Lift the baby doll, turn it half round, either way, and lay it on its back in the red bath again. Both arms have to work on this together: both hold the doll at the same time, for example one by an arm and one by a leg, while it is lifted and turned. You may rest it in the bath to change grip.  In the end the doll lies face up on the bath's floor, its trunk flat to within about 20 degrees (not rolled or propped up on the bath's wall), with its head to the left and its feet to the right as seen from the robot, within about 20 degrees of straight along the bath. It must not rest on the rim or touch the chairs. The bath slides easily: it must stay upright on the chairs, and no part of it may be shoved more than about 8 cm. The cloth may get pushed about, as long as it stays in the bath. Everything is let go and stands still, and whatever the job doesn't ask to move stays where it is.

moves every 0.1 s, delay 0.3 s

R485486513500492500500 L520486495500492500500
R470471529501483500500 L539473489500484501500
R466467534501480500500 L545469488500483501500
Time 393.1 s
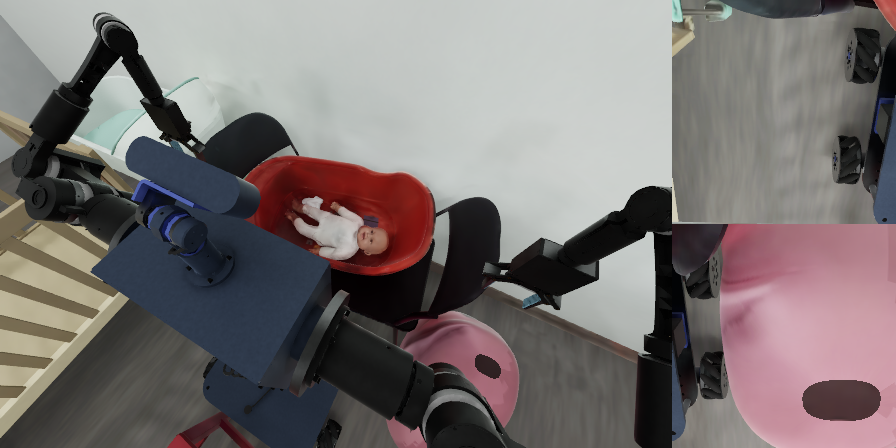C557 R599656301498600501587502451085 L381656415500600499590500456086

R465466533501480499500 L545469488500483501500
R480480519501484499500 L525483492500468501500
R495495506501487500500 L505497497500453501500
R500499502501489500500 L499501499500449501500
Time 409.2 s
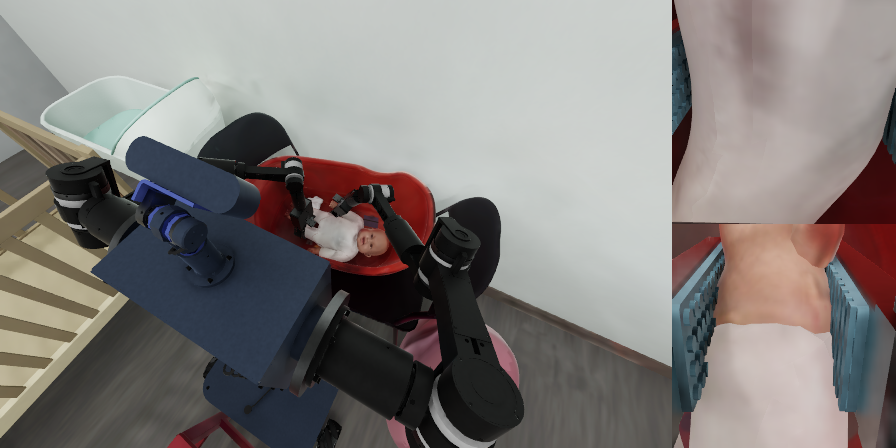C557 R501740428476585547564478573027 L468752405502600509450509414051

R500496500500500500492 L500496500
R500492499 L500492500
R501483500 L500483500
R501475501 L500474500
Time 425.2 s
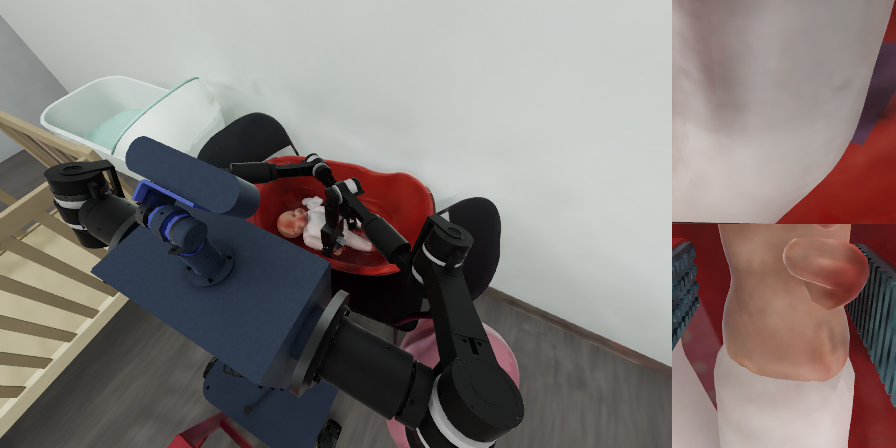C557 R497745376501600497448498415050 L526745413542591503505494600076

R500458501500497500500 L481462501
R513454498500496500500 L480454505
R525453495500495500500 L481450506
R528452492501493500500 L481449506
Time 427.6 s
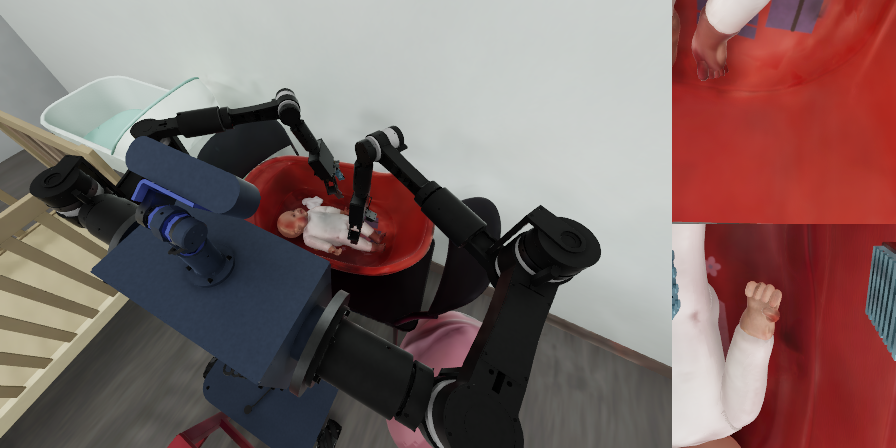C557 R517693366501600497472498404061 L506691415542591503505494600076

hold
hold
hold
hold
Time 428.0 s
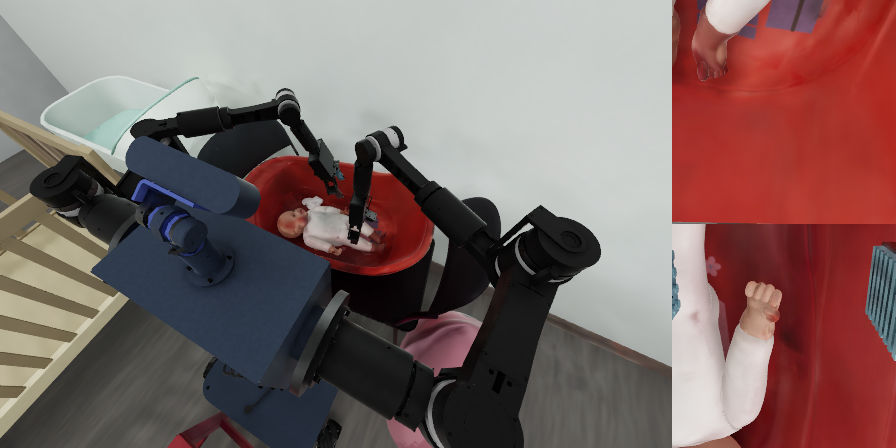C557 R517693366501600497472498404061 L506691415542591503505494600076

done
